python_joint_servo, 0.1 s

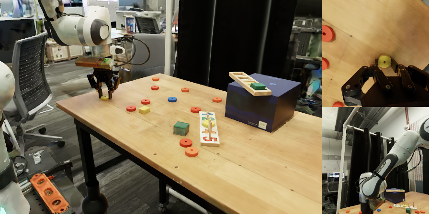R joints 27 19 9 -122 -4 142 2, 465 338 15, 0 0 -100, -59 81 0, 36. Camera 12 -583 397, 58 71 -40, 78 -63 0
arm.servo_j([0.475, 0.337, 0.153, -2.132, -0.078, 2.472, 0.041])
arm.gripper.move(0.036)

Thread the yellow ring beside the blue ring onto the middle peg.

arm.servo_j([0.445, 0.271, 0.153, -2.149, -0.059, 2.424, -0.001])
arm.gripper.move(0.000)
